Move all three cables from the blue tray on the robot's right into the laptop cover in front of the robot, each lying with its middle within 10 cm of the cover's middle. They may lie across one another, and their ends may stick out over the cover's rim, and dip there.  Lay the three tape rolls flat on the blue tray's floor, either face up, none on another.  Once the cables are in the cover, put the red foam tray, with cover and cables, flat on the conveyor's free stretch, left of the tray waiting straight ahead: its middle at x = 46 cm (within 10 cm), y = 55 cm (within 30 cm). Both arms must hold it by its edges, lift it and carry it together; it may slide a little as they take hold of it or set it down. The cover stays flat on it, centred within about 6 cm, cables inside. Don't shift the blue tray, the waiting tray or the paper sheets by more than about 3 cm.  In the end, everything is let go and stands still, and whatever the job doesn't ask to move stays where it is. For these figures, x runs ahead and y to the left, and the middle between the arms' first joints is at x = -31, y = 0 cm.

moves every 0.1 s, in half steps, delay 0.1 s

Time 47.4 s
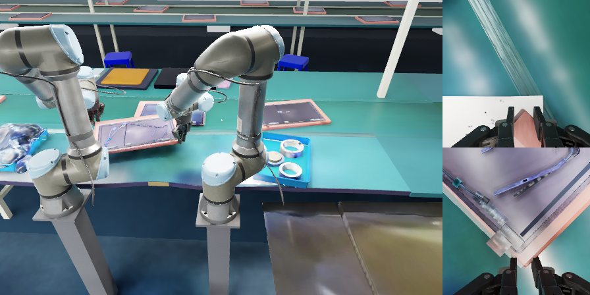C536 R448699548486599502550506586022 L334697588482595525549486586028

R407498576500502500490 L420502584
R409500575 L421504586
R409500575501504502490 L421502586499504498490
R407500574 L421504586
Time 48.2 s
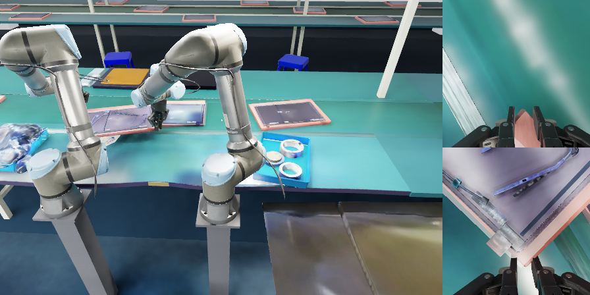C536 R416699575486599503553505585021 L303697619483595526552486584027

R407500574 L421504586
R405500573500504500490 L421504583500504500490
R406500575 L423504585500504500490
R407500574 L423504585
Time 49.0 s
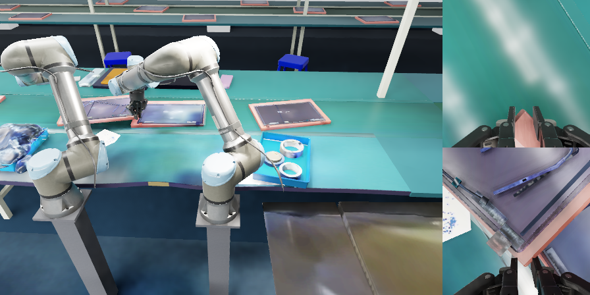C536 R384699603486599503556505583020 L272697651483595527555487583026

R406500572500504500490 L423506585499506498490
R406500572 L423508585
R406500572 L424508584
R413508565501502502490 L431514576499502498490
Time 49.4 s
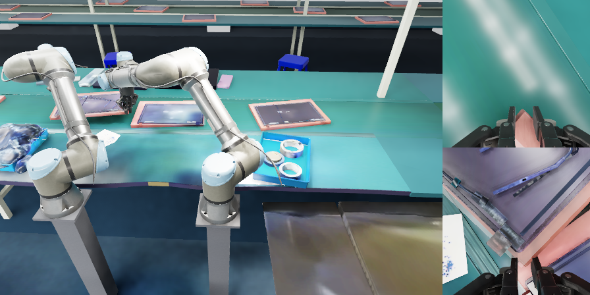C536 R368699616486599503558505581020 L256697666484595527557487581025

R420512557 L440518571
R446534535 L464542547
R466552521 L483560524
R485560503 L500568507
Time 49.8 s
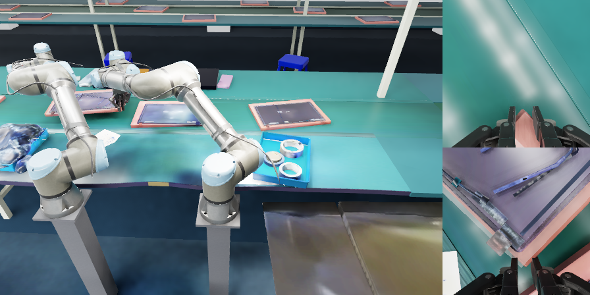C536 R358704624486599503559506581020 L247702676484595527557487581025

R487556502 L503560505
R492542498 L507548503
R493534497 L507538500
R493516497 L507524500
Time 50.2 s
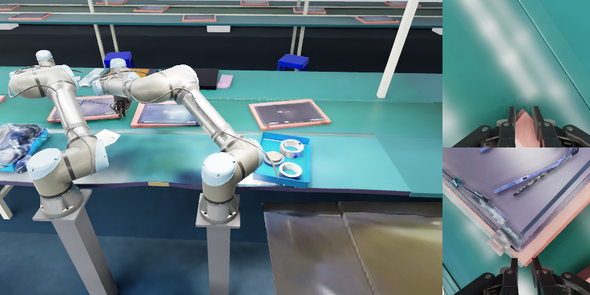C536 R358712625486599503559505581020 L247710676484595527557486581025

R493506497 L507514500
R492500498 L507508500
R492500498 L507508500
R492500498 L507508500
R493500497 L508506502
R493500497 L508506502
R493500497 L508506502
R492498498 L508506502
R492498498 L508506502
R492498498 L508506502
R492498498 L508506502
R492498498 L508506502
R492498498500500500520 L508506502499502498525
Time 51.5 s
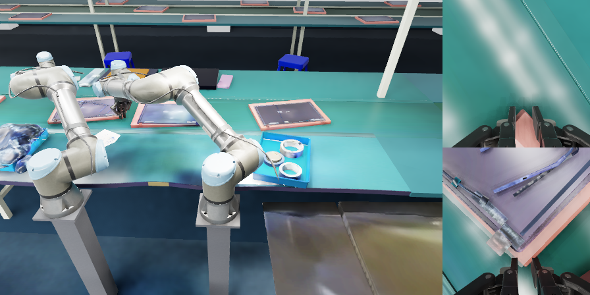C536 R358713625486599503559505581020 L247711676484595527557487581025

R492498498500500500520 L508506502499502498525
R493498497501500502520 L508506502499502498525
R495500496501500502510 L506506501500502500517
L502504499500500500505
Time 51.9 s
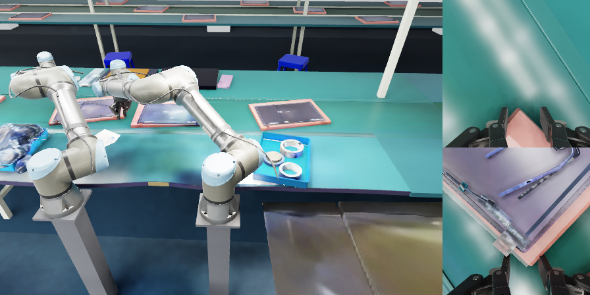C536 R357713625486599504559506581040 L248712676485595527558486580050

hold
hold
hold
hold
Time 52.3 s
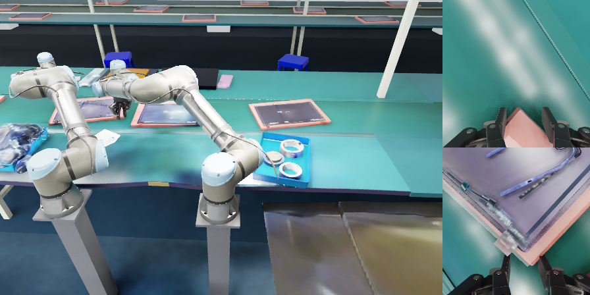C536 R357713625486599504559506581039 L248712676485595527558486581050

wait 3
R500476500 L500474500
R500452500 L500450500
R507420495 L508422494
R515408490 L515410490
R535400476 L535402476
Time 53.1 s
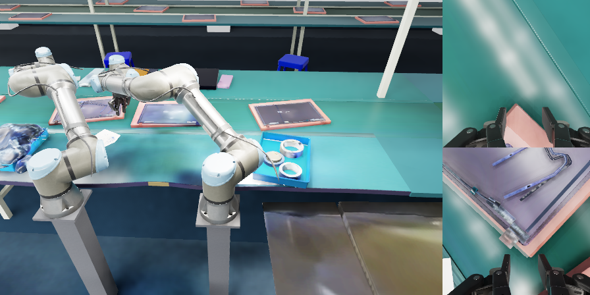C536 R358702624485599504559506581039 L249701675485595527558486580050

R548402467 L548404467
R546420471 L546426468
R534442479 L533444477
R518474490 L516476489
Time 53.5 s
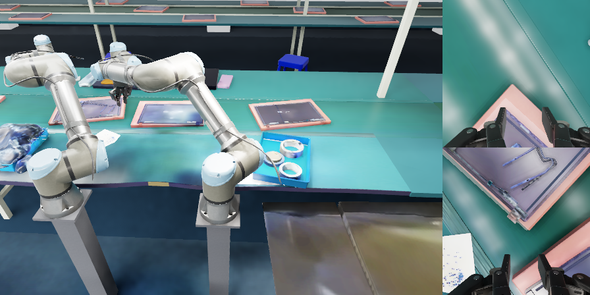C536 R365687618485599504559505581039 L256686670485595527558486580050

R511488498 L508490494
R504498502
R504500502
hold
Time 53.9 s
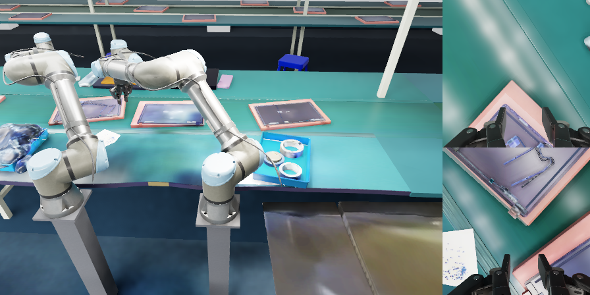C536 R366686618486599504559505581039 L257684670485595527558486580050

hold
hold
hold
hold
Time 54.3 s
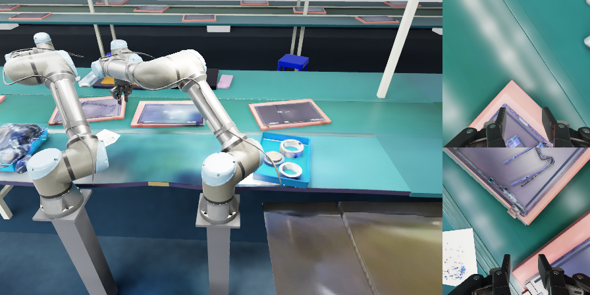C536 R366686618486599504559505581039 L257684670485595527558486581050

hold
hold
hold
hold
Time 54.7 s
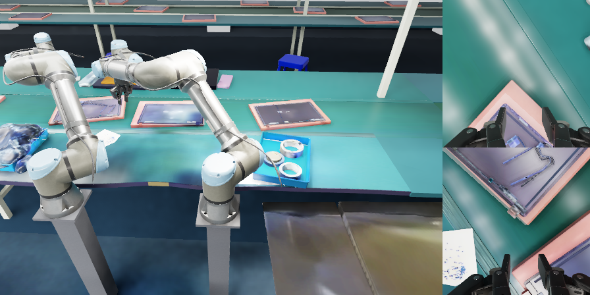C536 R366686618486599504559506581039 L257684670485595527558486581050

hold
hold
hold
hold
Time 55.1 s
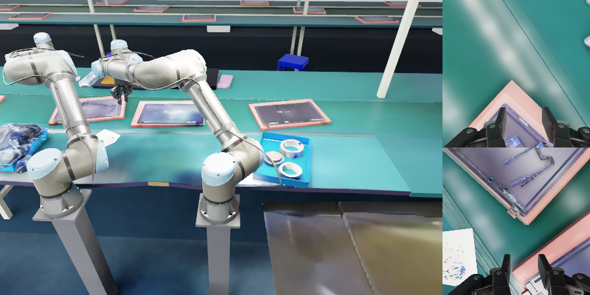C536 R366686618486599504559506581039 L257684670485595527558486581050

done
